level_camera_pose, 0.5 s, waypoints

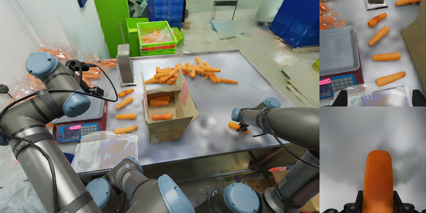R 552 910 559, -15 99 8, -48 0 -88, 40. L -327 505 491, 1 88 48, 100 1 -3, 88. Camera 935, -1 77 64, 100 1 0
R638728390485599508452500412040 L418626373501588548600501497088

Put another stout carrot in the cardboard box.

R614691390484599505465499406000
